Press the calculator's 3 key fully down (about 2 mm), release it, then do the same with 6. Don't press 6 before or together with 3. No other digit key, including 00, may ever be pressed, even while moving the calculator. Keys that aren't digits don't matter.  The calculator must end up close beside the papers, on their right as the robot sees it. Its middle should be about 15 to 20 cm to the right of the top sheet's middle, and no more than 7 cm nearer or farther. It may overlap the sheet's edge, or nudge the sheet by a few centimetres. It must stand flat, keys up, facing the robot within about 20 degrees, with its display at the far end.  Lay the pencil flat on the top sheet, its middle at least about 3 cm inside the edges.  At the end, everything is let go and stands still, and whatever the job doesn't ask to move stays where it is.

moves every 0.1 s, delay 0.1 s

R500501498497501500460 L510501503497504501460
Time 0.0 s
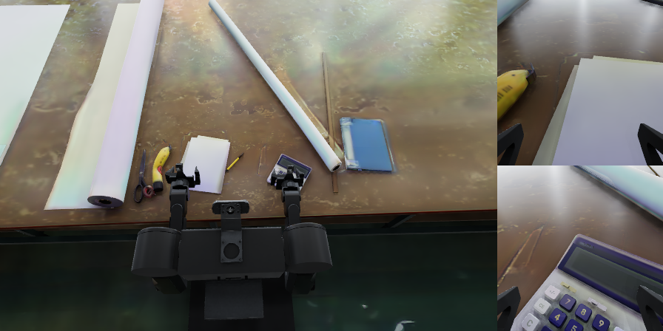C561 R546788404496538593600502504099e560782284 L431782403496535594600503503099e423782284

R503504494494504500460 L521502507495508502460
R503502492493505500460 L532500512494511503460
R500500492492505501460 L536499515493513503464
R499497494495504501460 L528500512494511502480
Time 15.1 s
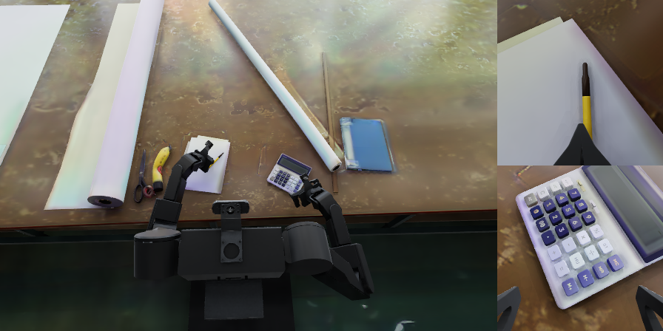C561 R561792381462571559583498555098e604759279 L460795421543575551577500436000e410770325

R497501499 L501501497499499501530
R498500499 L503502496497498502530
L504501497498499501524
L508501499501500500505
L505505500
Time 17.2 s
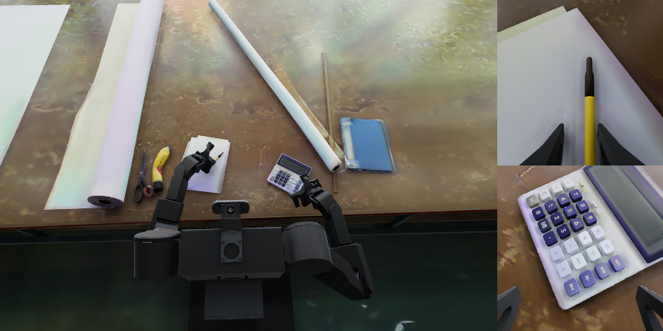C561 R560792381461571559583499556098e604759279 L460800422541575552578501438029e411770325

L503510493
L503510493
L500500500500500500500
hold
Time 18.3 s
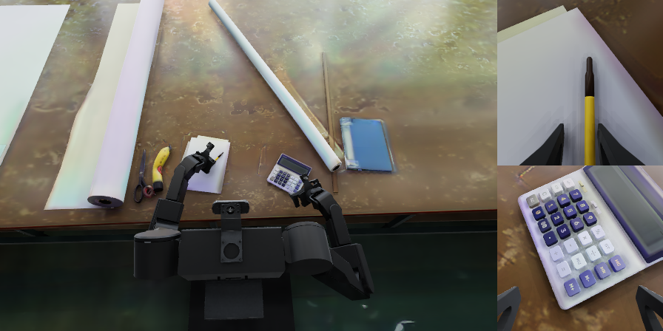C561 R560792381461571559583499556098e604759279 L460800422540575552578502438023e411770325

R501501500 L499497500500500500471
R503502499499499500500 L499497500501500499483
R503502499 L500498500500500499493
R505503499 L498493499500500500493
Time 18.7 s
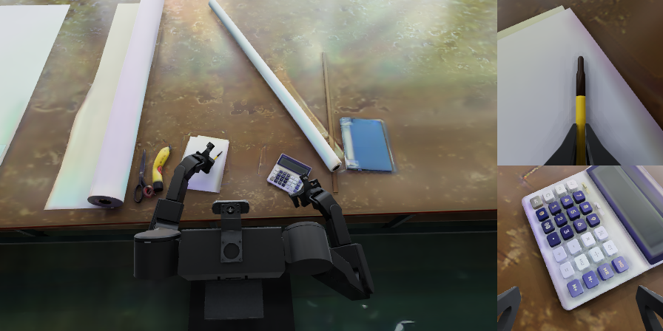C561 R559792381460571558582500557098e604759279 L460800422541575552578501437007e411770325

R506505500 L495486499500499500493
R506506499 L491486498
R506507500 L486489498
R506506500498500498500 L482495497
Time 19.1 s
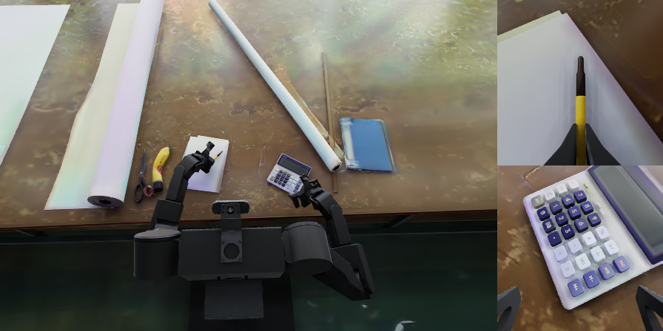C561 R560792381459570558582501557098e604759279 L458797420541576551578501437007e410770324

R506506500 L486497497
R506504501 L490498499
R505504501 L492500500
R505505501 L490502500
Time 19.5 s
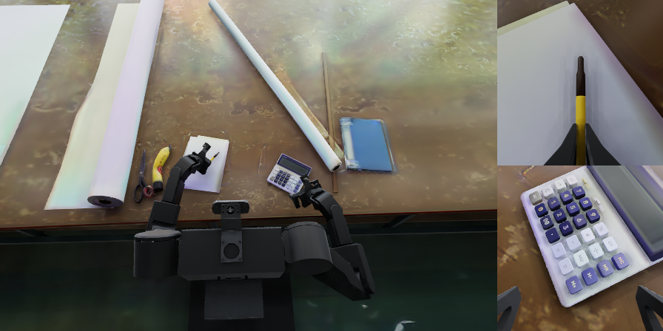C561 R560793380460571558582501557098e604759279 L456798419541576551578501437007e408770323

R505505501 L490502500
R505506501 L491503500
R504506501 L494504501
R504505501 L494504501
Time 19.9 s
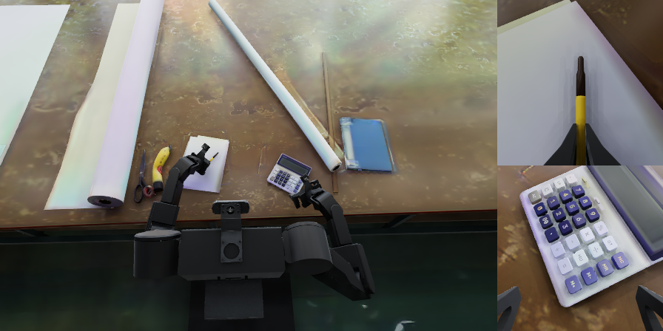C561 R560793381459571558582501557098e604759279 L456798419541575552578501437007e407770322

R504505500 L494503501
R503504500 L494502500
R503504500 L494502501
R503504501 L495502501
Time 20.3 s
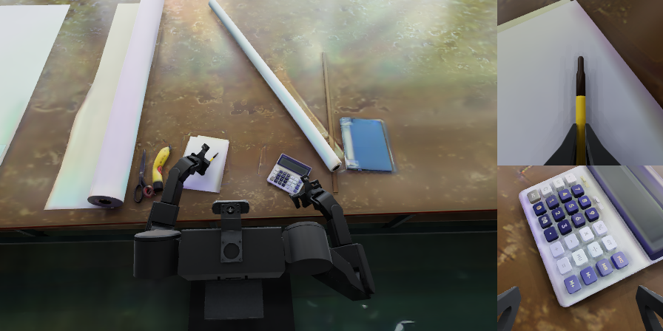C561 R561794381460571558582501557098e604759279 L456799419541575552578501437007e407770322

R503503500 L494501501
R502502501 L495501501
L496501501
L498501500
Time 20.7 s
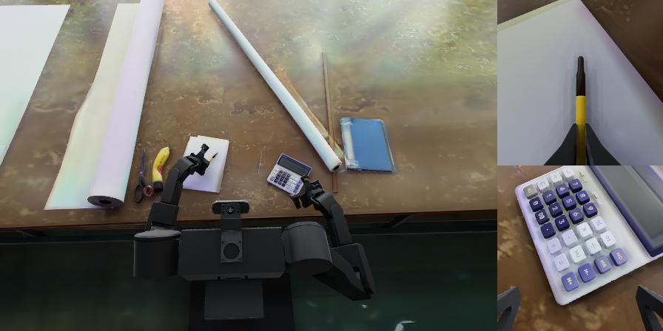C561 R561795380460572557582500557098e604759279 L454799419540575552578501438007e407770322

hold
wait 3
R501505501500498500500 L499497500500500500523
R502510503 L499494499500501500523
R504514506500499500500 L496483496501501500519
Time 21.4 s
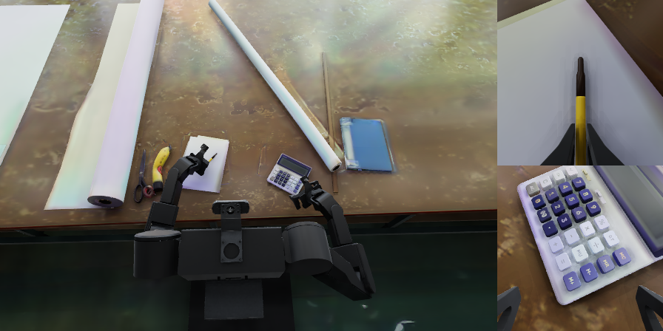C561 R561797380459572556581500558098e605759280 L453800419540576551578501438026e406770321

R501511510 L494473493
R499507512 L487468488503500499500
R496503514 L482471484503500498500
R496501513 L482479484
